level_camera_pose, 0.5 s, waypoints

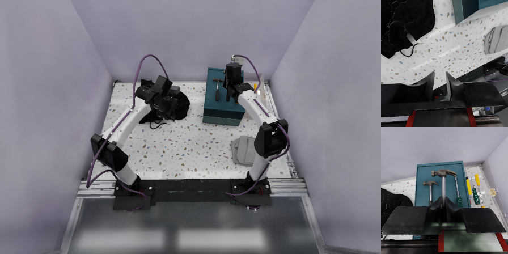R 215 716 695, 15 45 88, 98 3 -19, 12. L -101 744 473, 30 90 33, 91 -16 -38, 29. Camera 964, 0 87 49, 100 0 0
R554679424515545588598503481012 L475686368530590533591484462029

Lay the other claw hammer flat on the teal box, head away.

R556688437515547587599500483000 L475686368530590533591484462028
